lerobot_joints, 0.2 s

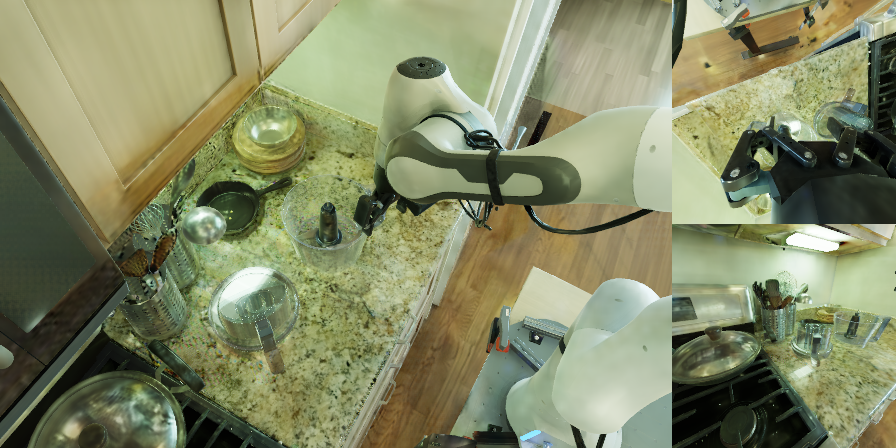R joints -2 -22 -10 -140 4 119 4, 420 -67 263, 2 13 -99, 30 95 13, 88. Camera 198 465 1087, 30 -48 -83, -85 -53 0
{"j1.pos": -2.1, "j2.pos": -21.9, "j3.pos": -9.9, "j4.pos": -140.3, "j5.pos": 4.0, "j6.pos": 119.1, "j7.pos": 3.5, "grip.pos": 100}

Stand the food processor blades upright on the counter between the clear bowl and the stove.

{"j1.pos": -2.6, "j2.pos": -5.7, "j3.pos": -9.1, "j4.pos": -126.7, "j5.pos": 3.2, "j6.pos": 120.9, "j7.pos": 11.1, "grip.pos": 100}
